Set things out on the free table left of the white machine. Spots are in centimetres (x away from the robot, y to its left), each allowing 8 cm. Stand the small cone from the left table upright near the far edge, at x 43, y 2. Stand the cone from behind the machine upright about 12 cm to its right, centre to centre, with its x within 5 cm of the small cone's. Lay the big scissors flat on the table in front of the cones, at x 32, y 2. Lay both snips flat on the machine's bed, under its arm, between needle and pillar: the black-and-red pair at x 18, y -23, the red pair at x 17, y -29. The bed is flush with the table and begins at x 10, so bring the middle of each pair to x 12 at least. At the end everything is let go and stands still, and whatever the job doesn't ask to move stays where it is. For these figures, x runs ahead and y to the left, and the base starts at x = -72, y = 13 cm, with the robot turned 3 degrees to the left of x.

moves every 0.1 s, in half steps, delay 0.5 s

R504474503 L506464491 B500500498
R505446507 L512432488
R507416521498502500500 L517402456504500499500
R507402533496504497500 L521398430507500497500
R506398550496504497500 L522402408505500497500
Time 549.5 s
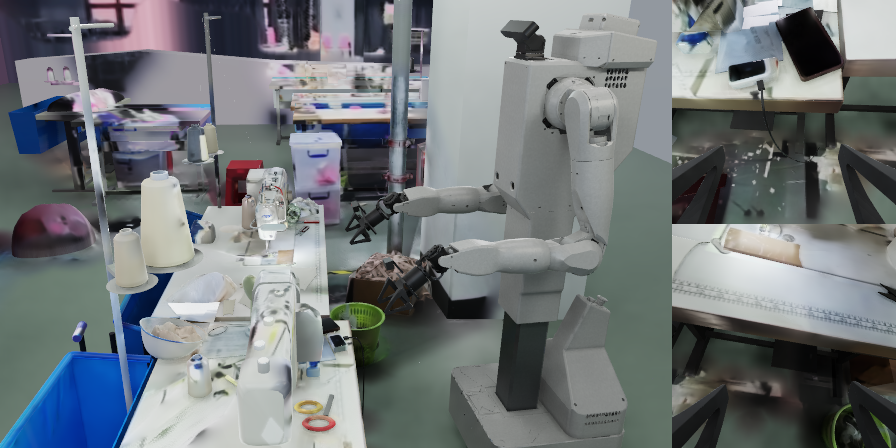C520 R512703779421562498484483597089e662671794 L533702635424562481487514598089e682671664 E500547

R506402554494504497500 L525408403503502494500
R503440535 L511444445502502498500e530432296
R504442541498504498500e466440695 L519442432505504493500e533410274
R508432552495504491500e457414740 L529418389505504491500e534382254
R512406579494504489500e448386769 L538398348506502489500e536352238
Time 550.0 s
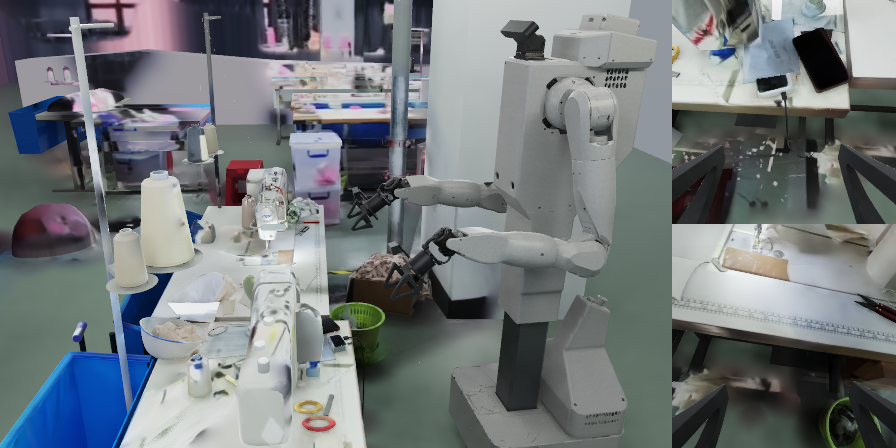C520 R514686784423564498485485598089e661670798 L538681622426565483487511598089e682669654 E500547

R513378615496508487500e444360783 L542380322508502487500e540324229
R517364626493508483500e443334789 L546370305510502485500e541302233
R520354635491508480500e446316783 L549358285512502486500e542284239
R523348641489510478500e450304770 L550348267513502484500e543266250
R523342649490510476500e456294756 L552340253513502484500e541250259
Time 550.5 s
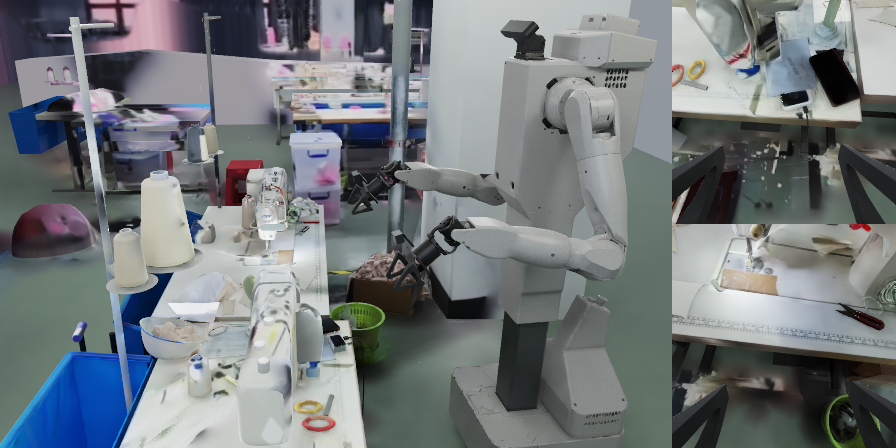C520 R513675790424564497488490599089e658666814 L538671612425564485488509599089e684661631 E500547

R525348641490510476500e464298733 L549342265512502486500e538248279
R521352637491510478500e469302712 L544344278512502486500e535246299
R520372608493506481500e475328674 L535360313512502490500e528276332
R518394582494504485500e479356638 L528376348509502491500e521308364
R515416559498504488500e484384605 L520396382507502493500e514342395
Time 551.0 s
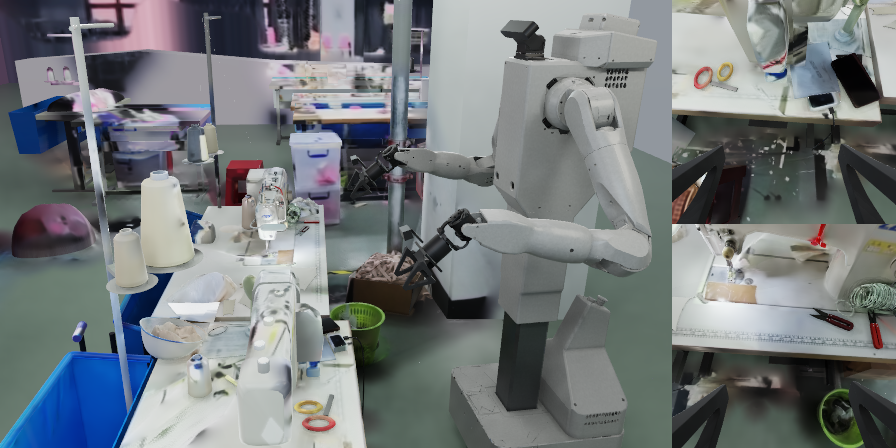C520 R514664803426567496491495599089e653654838 L543661593427568488488506599089e688646607 E500547

R512438538499502492500e489416571 L513416413505502495500e508378422
R507462519e494450542 L509442445e504414448
R503486507 L506470473e502452472
R503502496 L505498497
R505506493 L506520513
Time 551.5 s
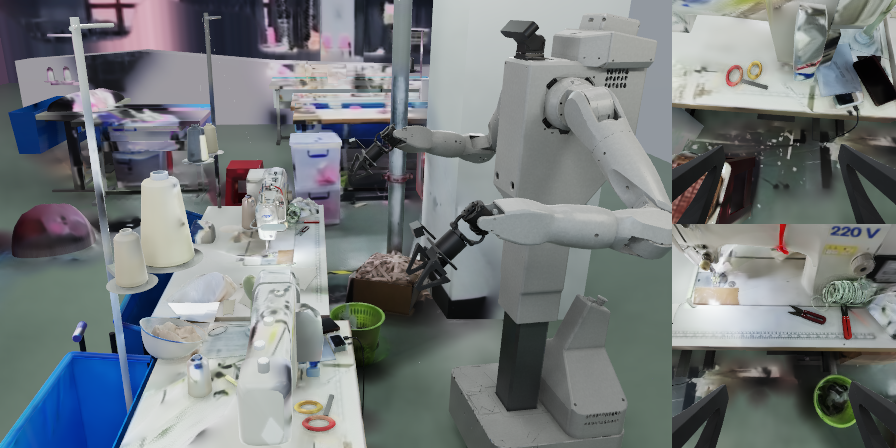C520 R515650818431572497495500600089e651638858 L547649572430571491489502599089e692627589 E500547

R503500494 L506520511
R503500496 L505512509
R503500496 L503510509
L503508507
L502504502
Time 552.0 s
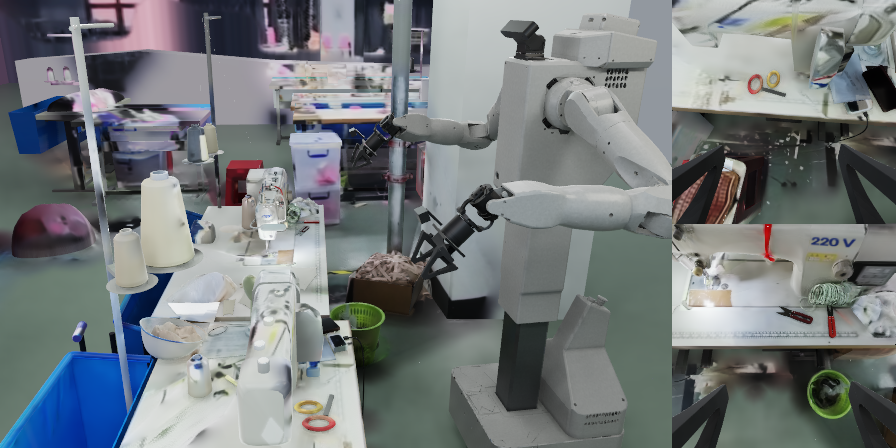C520 R516644822432573498496499600089e649629866 L548640563431572491489503599089e692614581 E500547

L502504502
hold
hold
B505499500
B510498500
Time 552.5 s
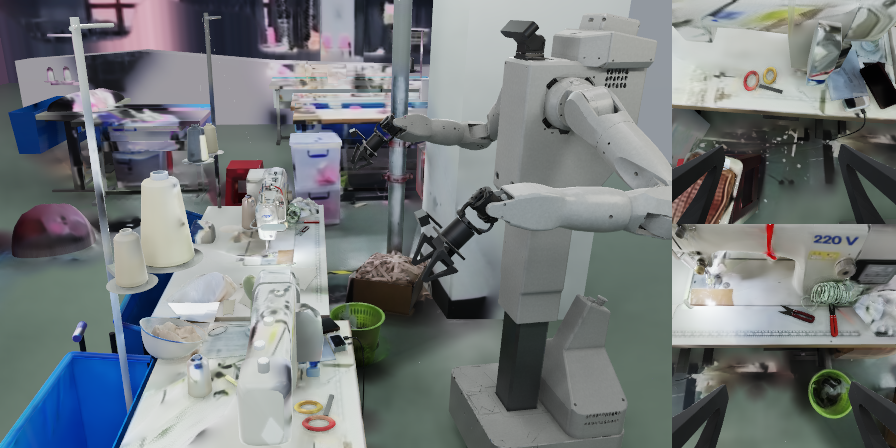C520 R516644821432573498496499600089e649629866 L548641564431572492490501599089e692614581 E500547

B514497499
B518496500
B519495500
B519494500
B520494500
B520494500
B520495500
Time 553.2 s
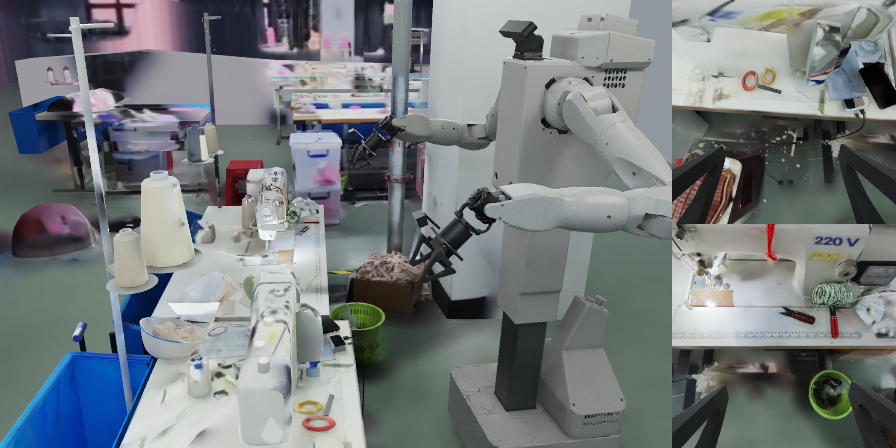C520 R513645821432573498496499600089e646629866 L545642564431572492490501599089e690615581 E500547

B520495500
B519495500
B519494500
B519494500
B519494500
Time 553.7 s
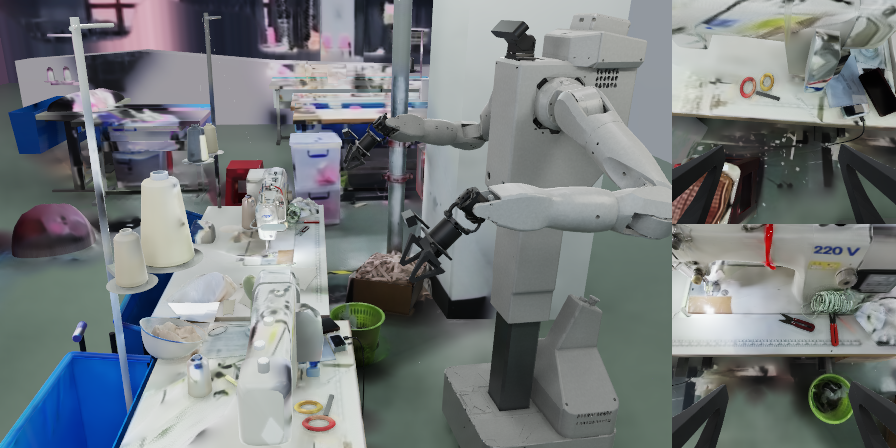C520 R508645821432573498496499600089e641629866 L540642565431572492490501599089e684615582 E500547

B519495500
B519495500
B520495500
B520495500
B520494500
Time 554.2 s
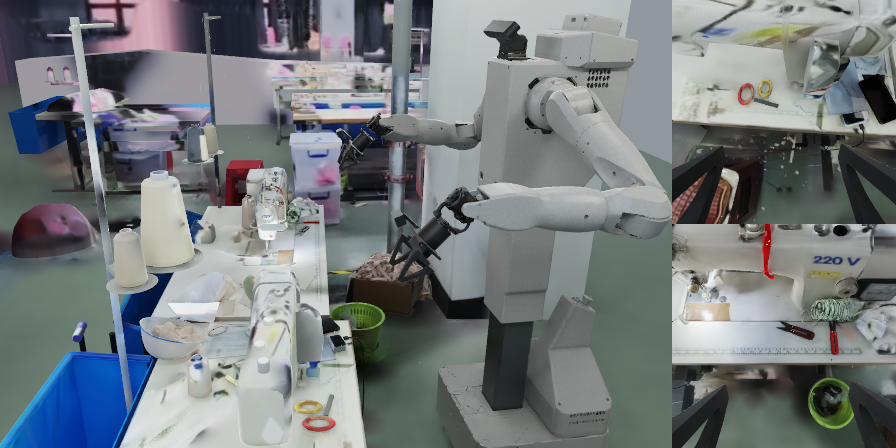C520 R502645822432573498496499600089e635629866 L534642565431572492490501599089e678615582 E500547

B520494500
B519494500
B519495500
B519495500
B519495500
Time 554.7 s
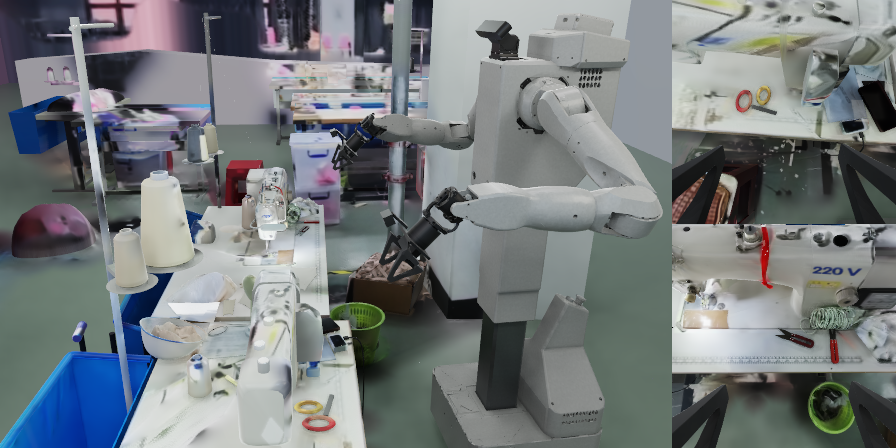C520 R496645822432573498496499600089e629629867 L528642566431572492490501599089e672615583 E500547

B520495500
B520494500
B520494500
B519494500
B519495500
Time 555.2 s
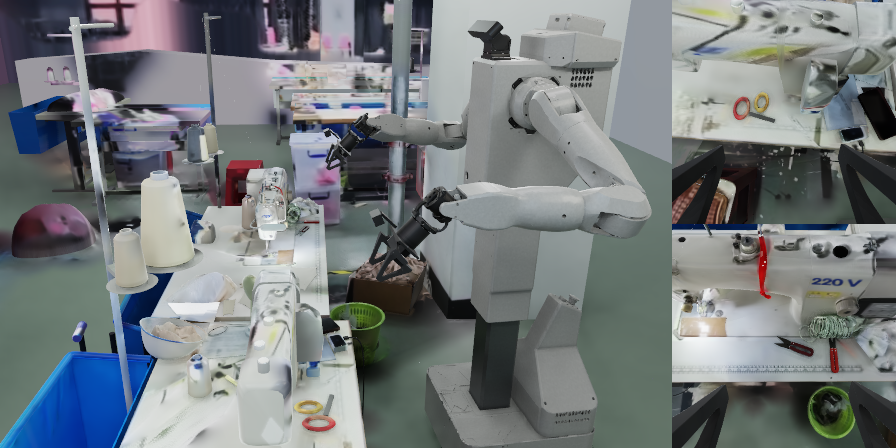C520 R490645823432573498496499600089e623629867 L522642566431572492490501599089e666615583 E500547

B519495500
B519495500
B520495500
B520494500
B520494500
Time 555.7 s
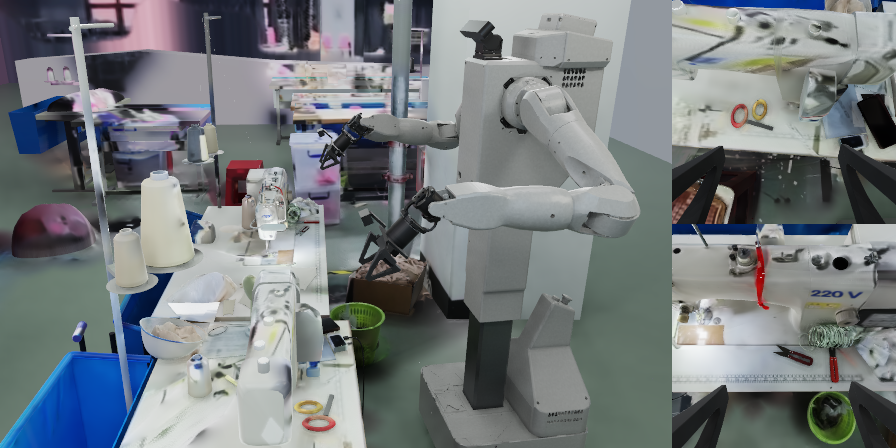C520 R484645823432573498496499600089e617629868 L515642567431572492490501599089e660615584 E500547

B519494500
B519495500
B519495499
B519495500
B520495500
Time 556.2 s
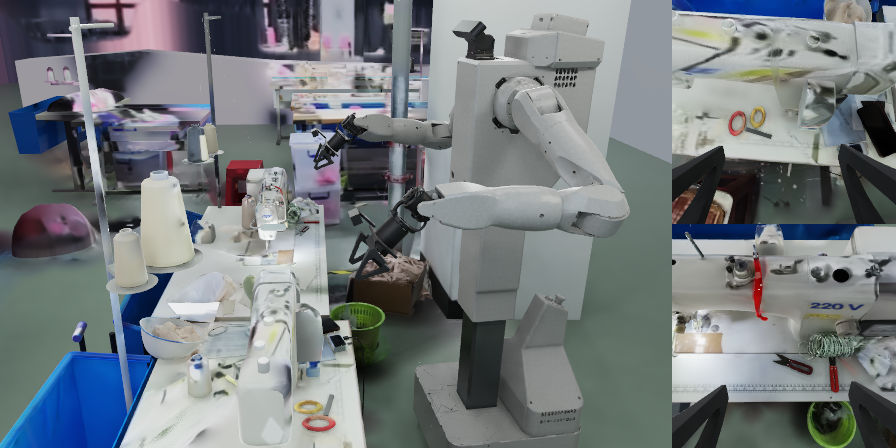C520 R477645824432573498496499600089e611629868 L509642567431572492490501599089e654615584 E500547

B520494500
B520494500
B520494500
B519495500
B519495500
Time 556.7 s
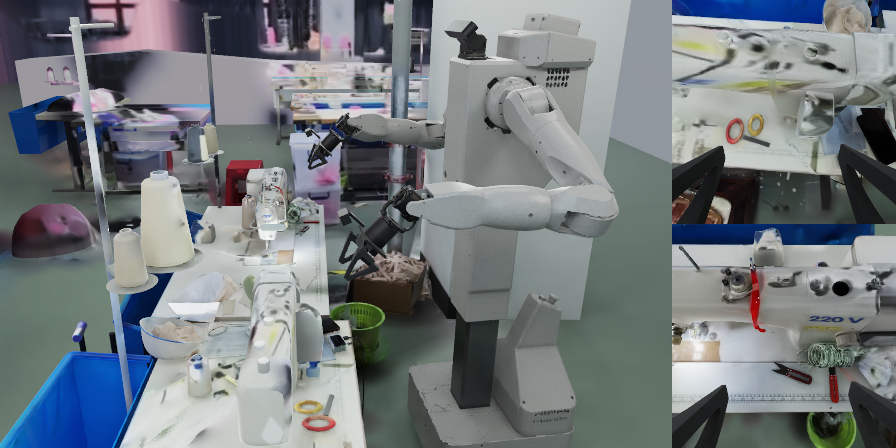C520 R472645824432573498496499600089e605629869 L503642568431572492490501599089e648615585 E500547

B519495500
B519495500
B520494500
B520494500
B520494500
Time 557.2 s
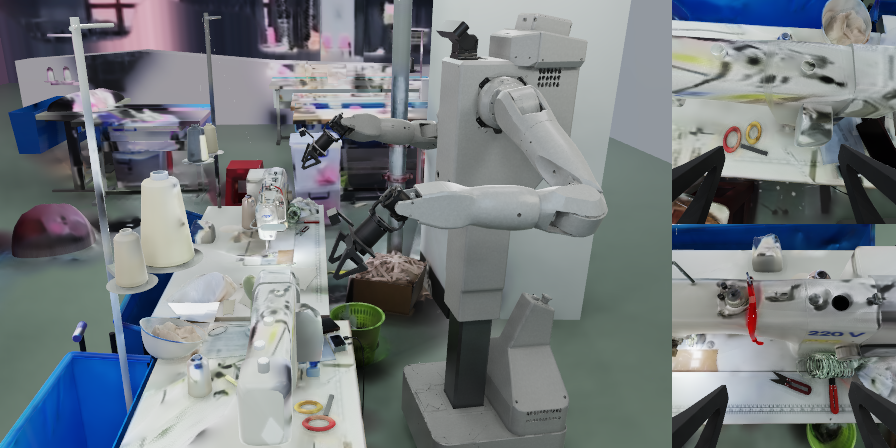C520 R465645825432573498496499600089e599629869 L497642568431572492490501599089e642615585 E500547

B519494500
B519495500
B519495500
B519495500
B520495500
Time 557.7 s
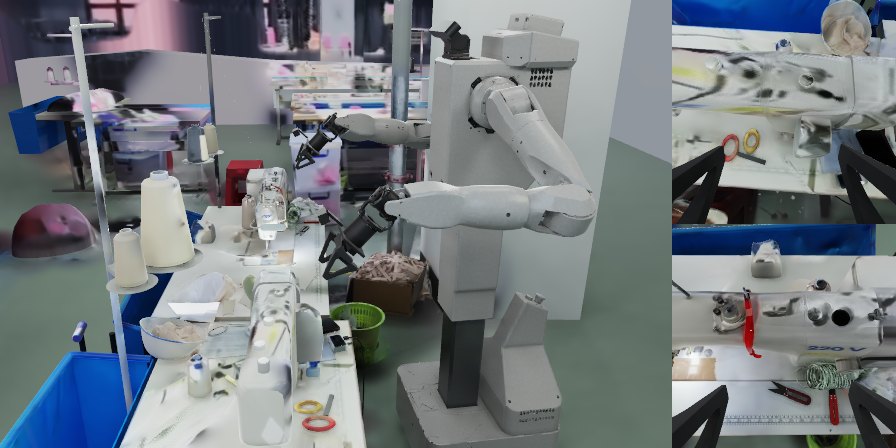C520 R459645825432573498496499600089e592629870 L490642569431572492490501599089e635615586 E500547

B520495500
B520494500
B520494500
B519494500
B519495500
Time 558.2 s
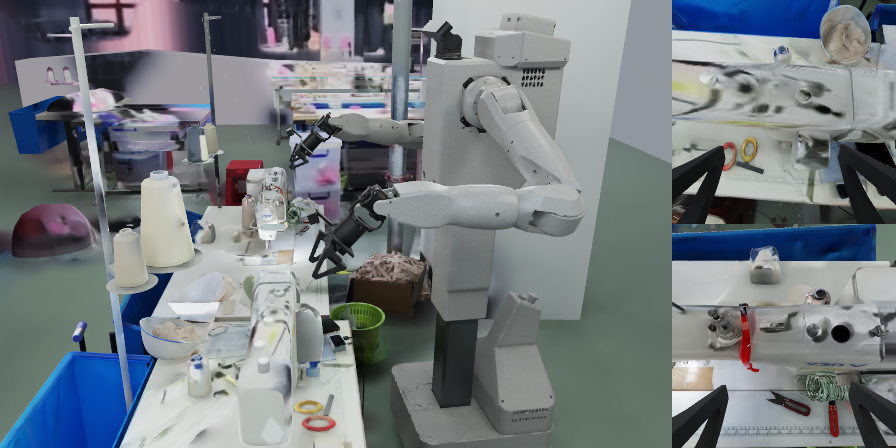C520 R453645826432573498496499600089e587629870 L485642569431572492490501599089e630615586 E500547

B519495500
B519495500
B519495500
B520494500
B520494500
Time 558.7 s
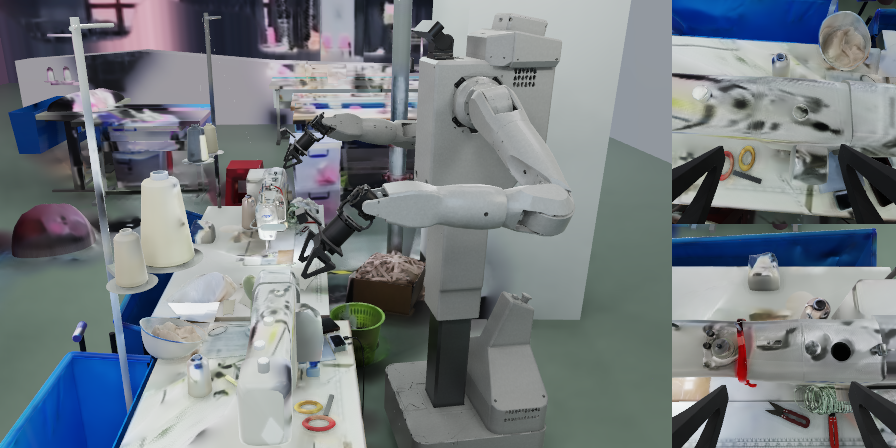C520 R447645826432573498496499600089e580629871 L479642570431572492490501599089e623615587 E500547

B520494500
B520494500
B519495500
B519495500
B519495500
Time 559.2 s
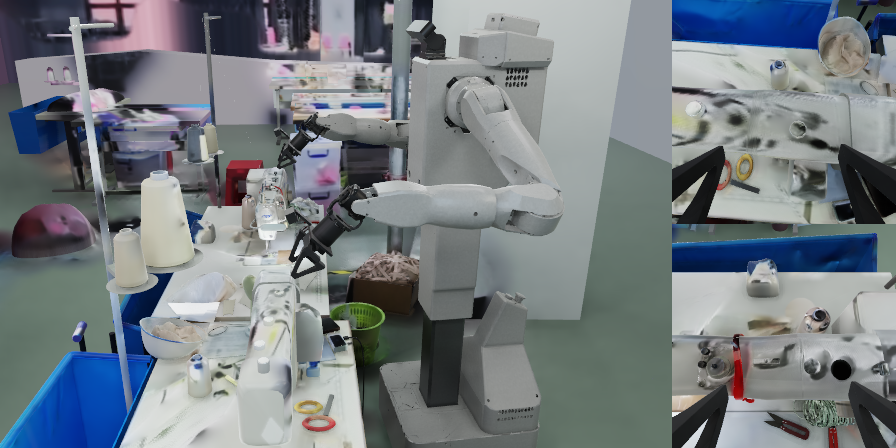C520 R441645827432573498496499600089e574629871 L473642570431572492490501599089e617615587 E500547

B519495500
B519494499
B520494500
B520494500
B520495500
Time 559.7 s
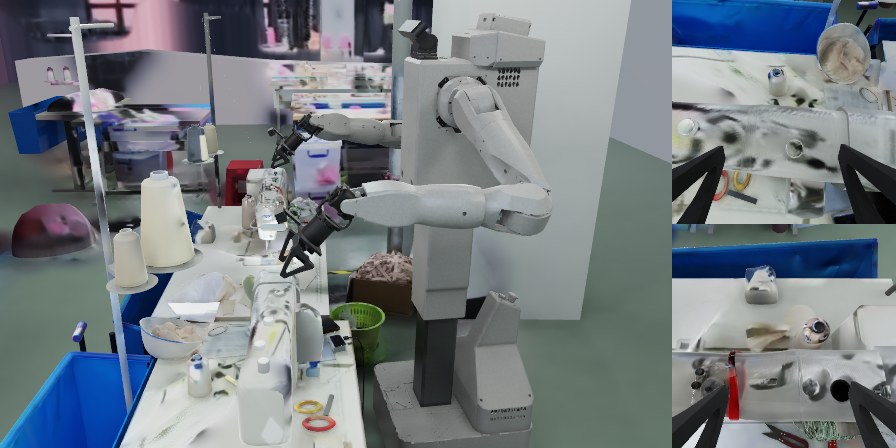C520 R435645827432573498496499600089e568629872 L467642571431572492490501599089e611615588 E500547

B520495500
B519495500
B519495500
B519494500
B519494500
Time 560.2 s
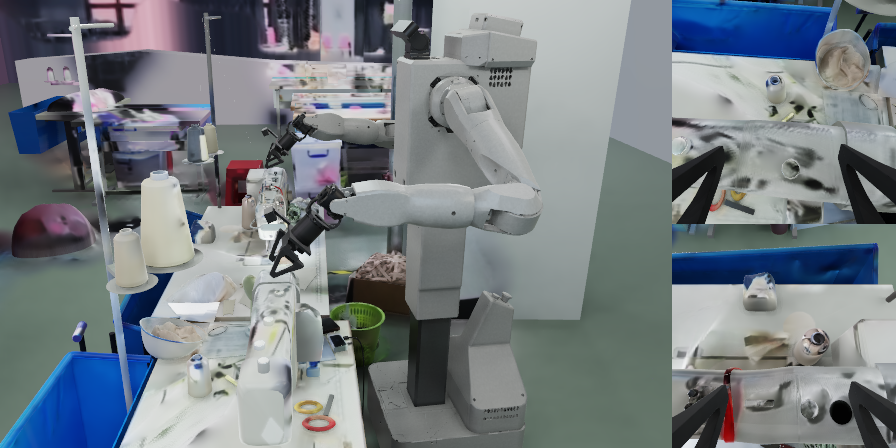C520 R429645828432573498496499600089e562629872 L461642571431572492490501599089e605615588 E500547

B520494500
B520495500
B515496500
B510497500
B505498500
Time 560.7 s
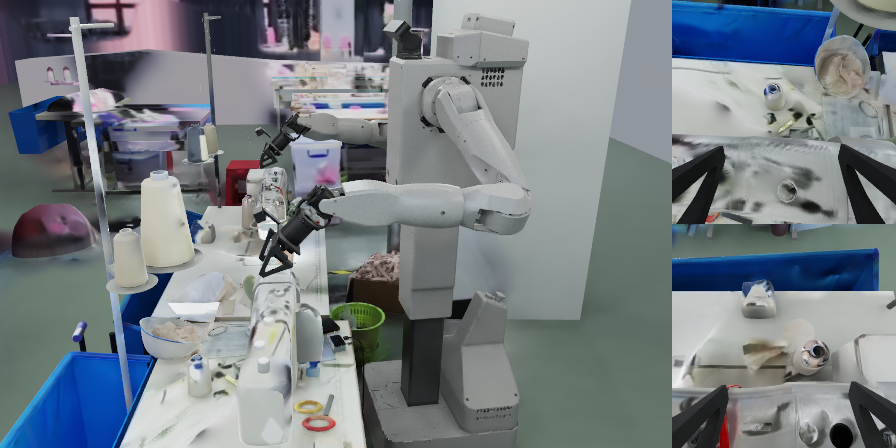C520 R423645828432573498496499600089e556629873 L455642572431572492490501599089e599615588 E500547

hold
hold
hold
R487518508498482488488 L483518495501498494500
R475538516498466475488 L465538489502496488500
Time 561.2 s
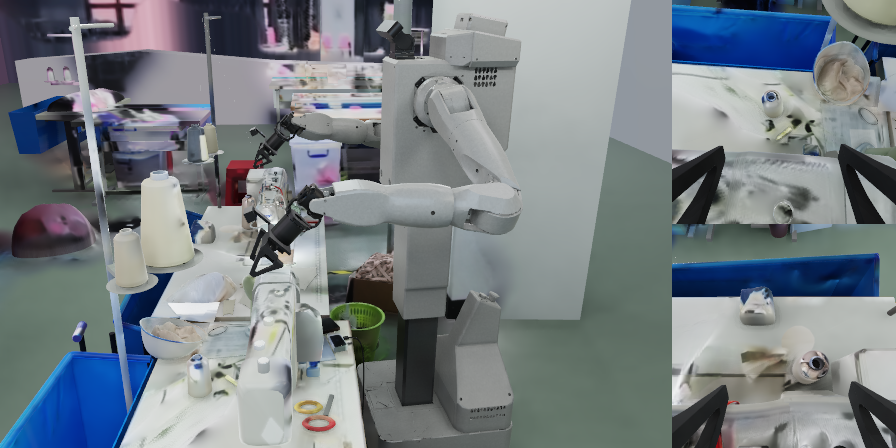C520 R418645828432573498496499600089e551627874 L450642572431572492490501599089e594615589 E500547

R465544543505458470494e431338580 L443552479501494482500e419480486
R456536552507454471500e415334568 L424550466501492480500e393480487
R453540553507446465500e395330551 L411564462502492474500e369466486
R452548559508440459500e380336532 L398584454501490468500e342454488
R451554569512434449500e356334514 L389608448502488464500e318452496
R449564579517426440500e333334494 L378626441502486460500e293448506
R449570591523420427500e305322476 L375646434502484458500e279456518
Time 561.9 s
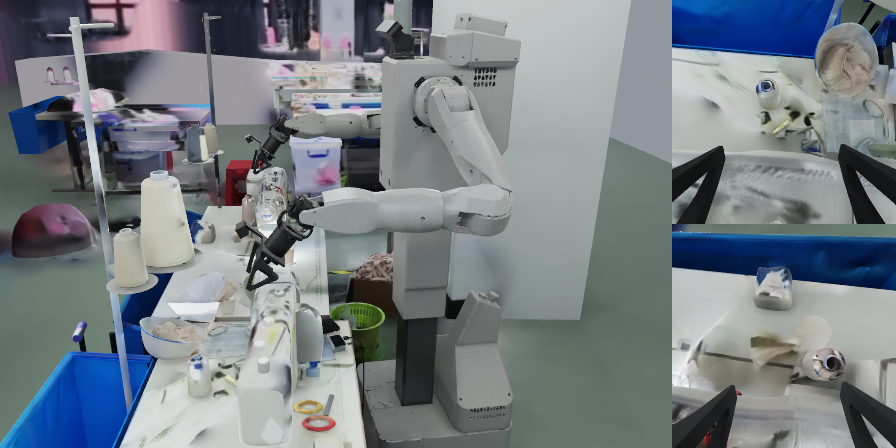C520 R416652827444581482476504597077e545617879 L446652573438578493489499599089e587615589 E500547

R450576604534414414500e278320454 L374664428501482456500e266468535
R449578618544410401500e254322432 L377668428500482460500e269474543
R450582628554404389500e230328404 L381672433500484462500e272482550
R454598639560406384500e223350390 L386662436497486467500e284490550
R459616649569406379500e218376375 L392658441494488473500e299502546
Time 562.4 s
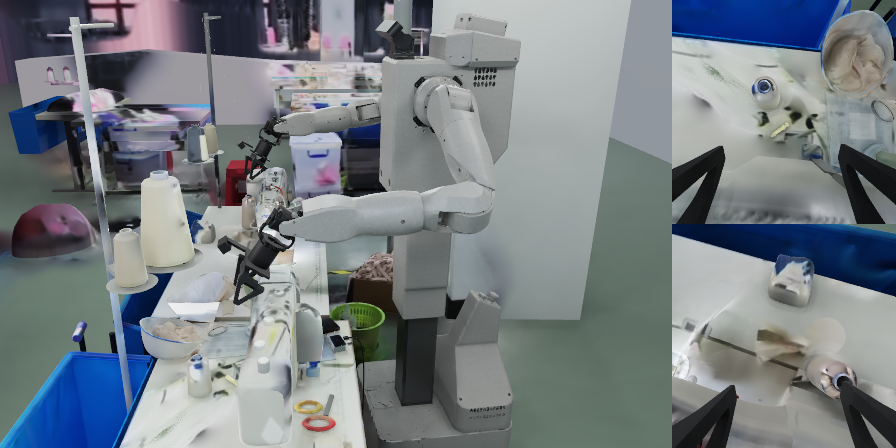C520 R411658823454585474461506592077e535606882 L439662571445583494487498599089e576613589 E500547

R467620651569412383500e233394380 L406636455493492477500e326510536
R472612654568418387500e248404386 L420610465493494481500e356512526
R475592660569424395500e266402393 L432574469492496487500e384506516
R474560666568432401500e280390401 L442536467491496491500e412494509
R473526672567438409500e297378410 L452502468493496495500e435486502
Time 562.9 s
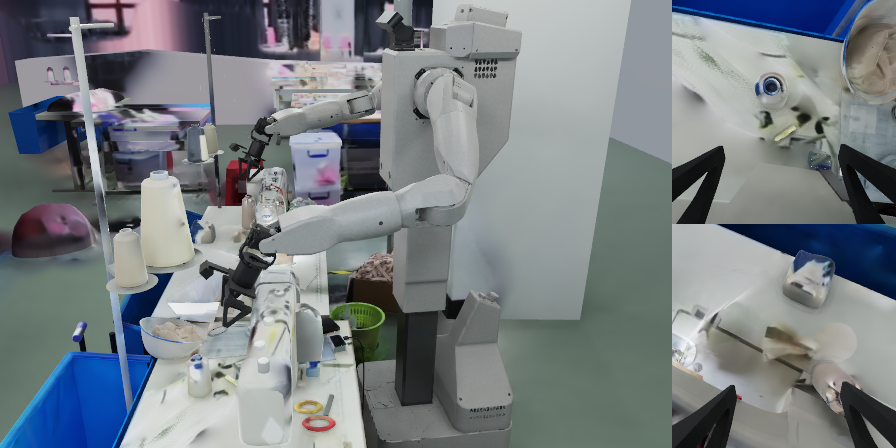C520 R407659820465589469448509585077e525600878 L431678565456589495480496598089e559611593 E500547

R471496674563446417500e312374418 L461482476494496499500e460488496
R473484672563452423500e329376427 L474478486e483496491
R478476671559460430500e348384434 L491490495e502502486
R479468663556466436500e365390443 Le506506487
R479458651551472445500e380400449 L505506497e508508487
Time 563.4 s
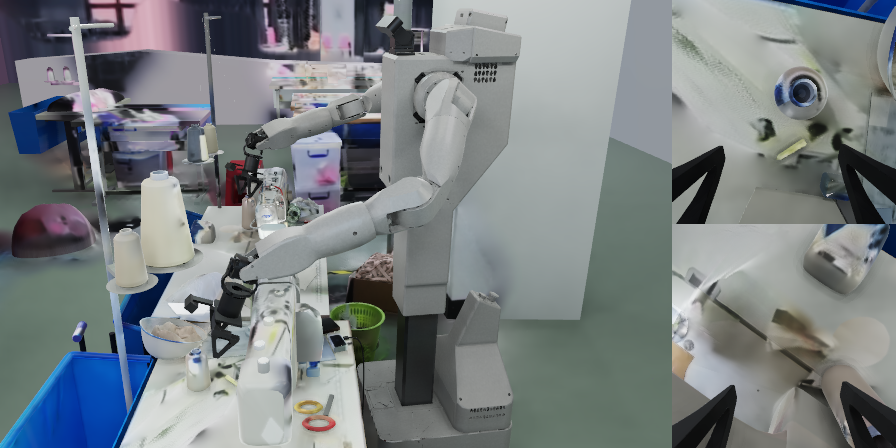C520 R408676817483593468437514577077e516602874 L425693564464593492479500598089e546613597 E500547

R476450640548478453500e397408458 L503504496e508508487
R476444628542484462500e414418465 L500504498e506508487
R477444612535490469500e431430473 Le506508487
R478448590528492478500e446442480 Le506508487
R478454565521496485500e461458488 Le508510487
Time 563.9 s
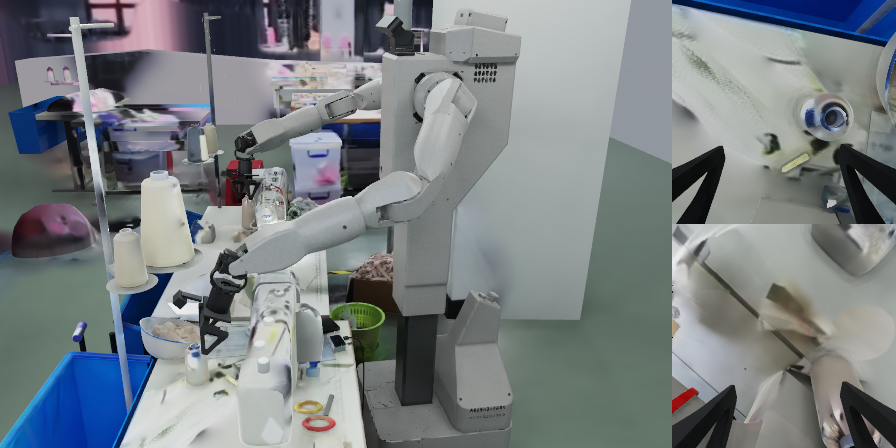C520 R407680824501597476430517569077e506597869 L420688562463592491478501598089e541610598 E500547

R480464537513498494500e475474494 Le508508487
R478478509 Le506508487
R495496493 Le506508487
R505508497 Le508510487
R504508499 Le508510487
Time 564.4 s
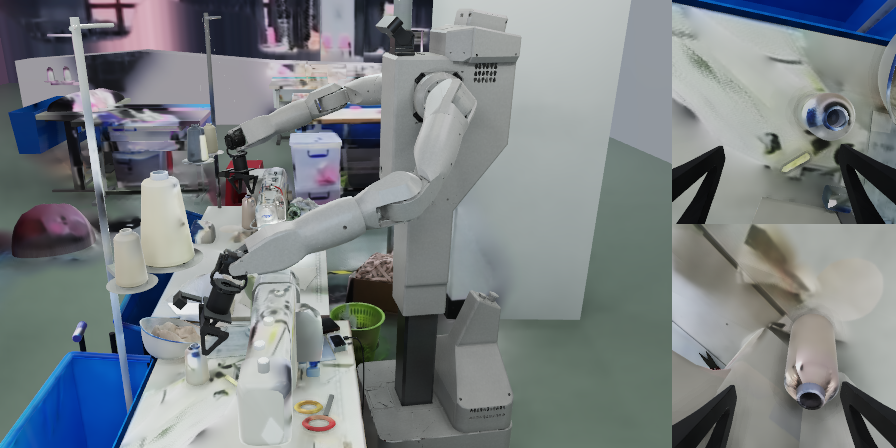C520 R407676838520598493428519567077e498589865 L421688562463592491478501598089e541610598 E500547

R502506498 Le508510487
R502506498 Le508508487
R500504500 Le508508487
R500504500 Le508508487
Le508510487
